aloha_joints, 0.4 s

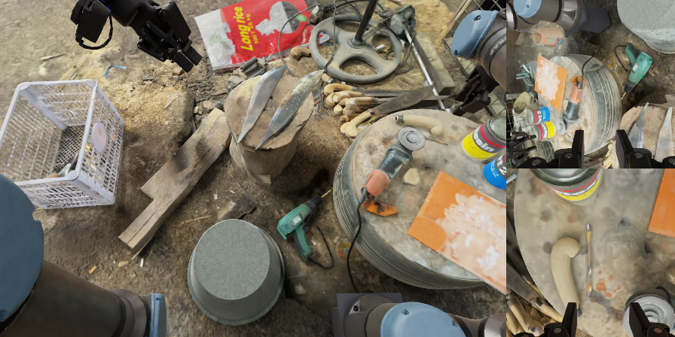R joints -104 -105 -96 -68 91 99, 532 -597 396, 0 0 -100, -92 40 0, 49. L joints -83 -100 -79 -120 49 -142, 484 80 589, -31 -68 -67, 22 63 -74, 31. Camera 62 -33 982, 44 -1 -90, -1 -100 1
[-1.444, -1.738, -1.387, -2.102, 0.857, -2.470, 0.35, -1.816, -1.836, -1.675, -1.178, 1.592, 1.727, 0.56]

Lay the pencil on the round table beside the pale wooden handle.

done
